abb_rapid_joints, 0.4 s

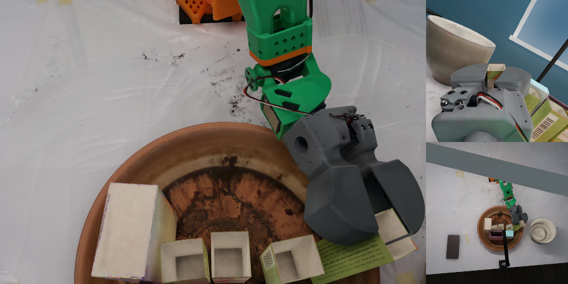R joints -21 32 35 -67 118, 321 108 96, 94 35 1, 31 -84 44, 25. Camera 363 -8 359, -42 -1 -91, 4 100 -3
MoveAbsJ [-20.7,31.8,35.1,-66.9,117.7], vmax, fine, tool0;
g_MoveTo 24.6;

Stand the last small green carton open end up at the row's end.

MoveAbsJ [-18.5,35.6,35.2,-70.9,115.1], vmax, fine, tool0;
g_MoveTo 14.1;
